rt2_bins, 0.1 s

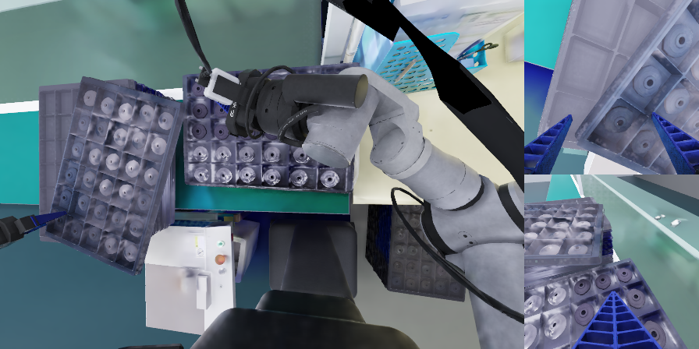R 452 186 272, 29 87 -41, 95 -31 2, 0. L 177 663 255, 23 -11 -97, 35 -92 19, 103. Camera 295 -2 721, -1 20 -98, -1 -98 -20

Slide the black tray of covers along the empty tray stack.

0 129 131 127 128 122 131 255 125 130 128 128 128 131 0
